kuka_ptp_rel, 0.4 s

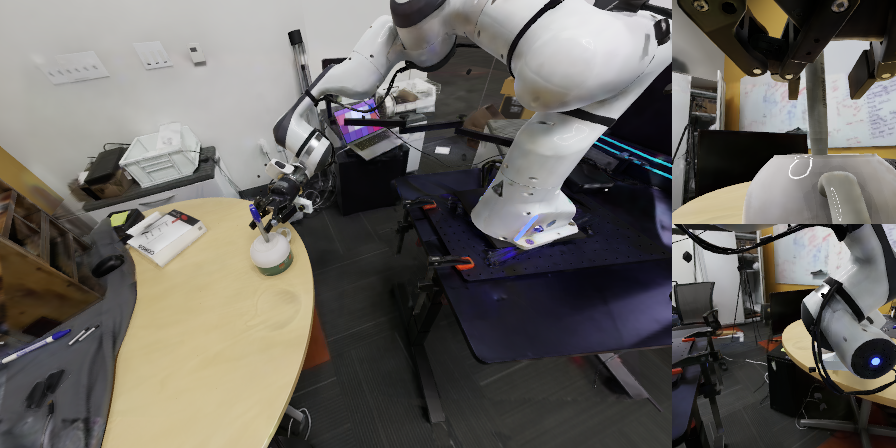R joints -70 72 45 -100 44 125 -141, 632 -75 144, 46 88 -14, 88 -47 -1, 45. Camera 422 375 558, 1 -71 -70, -99 9 -10

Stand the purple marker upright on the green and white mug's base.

PTP_REL {A1 -4.90, A2 -3.29, A3 -0.90, A4 -0.49, A5 -2.48, A6 -5.66, A7 2.24}
GRIP(60.4)
